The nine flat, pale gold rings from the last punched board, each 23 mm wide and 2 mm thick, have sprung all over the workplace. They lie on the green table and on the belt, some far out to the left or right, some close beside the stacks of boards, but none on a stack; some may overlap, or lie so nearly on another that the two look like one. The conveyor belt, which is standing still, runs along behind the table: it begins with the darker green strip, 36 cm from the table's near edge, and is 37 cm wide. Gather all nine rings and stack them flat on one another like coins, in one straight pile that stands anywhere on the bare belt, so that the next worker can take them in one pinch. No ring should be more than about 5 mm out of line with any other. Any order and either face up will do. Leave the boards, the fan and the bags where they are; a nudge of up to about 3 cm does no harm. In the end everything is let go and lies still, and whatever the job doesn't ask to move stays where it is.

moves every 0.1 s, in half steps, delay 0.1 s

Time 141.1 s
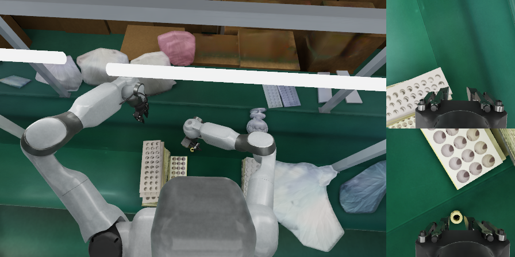C564 R501816365498600499414499551036e575700320 L441744377499600500537501593037e394640305

R500474500
R531454478500488500500
R560438457500478500500
R584434448502474500500
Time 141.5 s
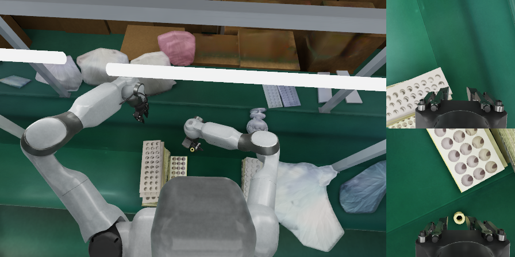C564 R505808359498600498410499543037e581695318 L441744377499600500537501593037e394640305

R587436446502474500500
R587436442500474500500e590430460
R585434444500472498500e584428454
R555456471502484498500
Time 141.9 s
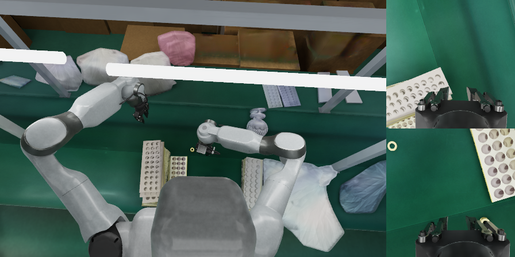C564 R521796347499600498403499523037e597686312 L441744377499600500537501593037e394640305

R522482495
R504498500
hold
hold
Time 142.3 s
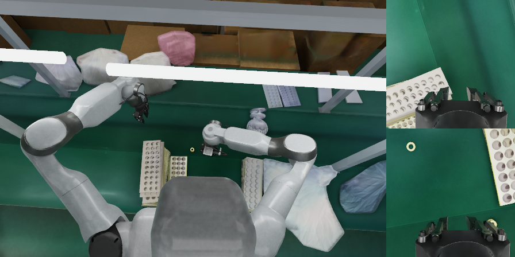C564 R523794347499600498402500522037e603683308 L441744377499600500537501593037e394640305

R515516481500502500500e513506489
R547556432500508496500e538524468
R579596362498512494500e565542439
R588610299494514496500e582550414
R575590278494514502500e583544400
